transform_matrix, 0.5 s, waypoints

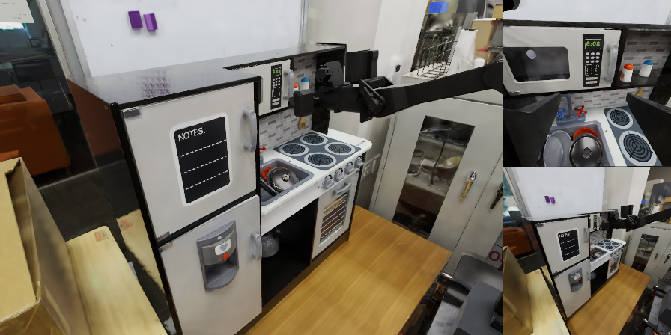R 552 -101 282, 97 -18 -17, -18 -98 -1, 86. Camera 108 513 490, 64 -59 -50, -69 -72 -3
matrix: 0.166 -0.181 0.969 0.552 -0.042 -0.983 -0.176 -0.101 0.985 -0.011 -0.171 0.282; gripper: 0.086

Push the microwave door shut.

done
